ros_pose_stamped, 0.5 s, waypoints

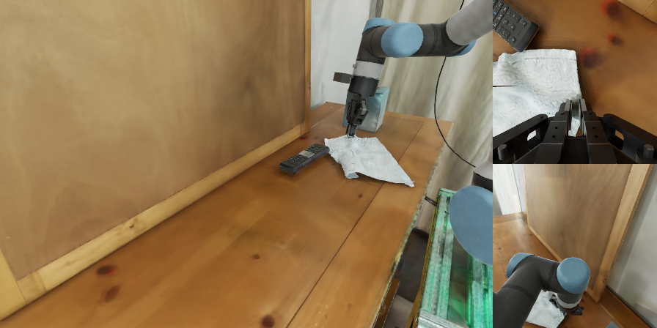R 453 -283 44, 6 20 -98, 51 -85 -14, 9. Camera 232 609 360, 50 -75 -44, -83 -55 0
pose: {position: {x: 0.4525, y: -0.2828, z: 0.0445}, orientation: {x: -0.959, y: -0.262, z: -0.055, w: 0.090}}
gripper: {position: 0.0093}

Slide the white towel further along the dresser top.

pose: {position: {x: 0.4694, y: -0.3028, z: 0.0416}, orientation: {x: -0.955, y: -0.280, z: -0.058, w: 0.079}}
gripper: {position: 0.0000}
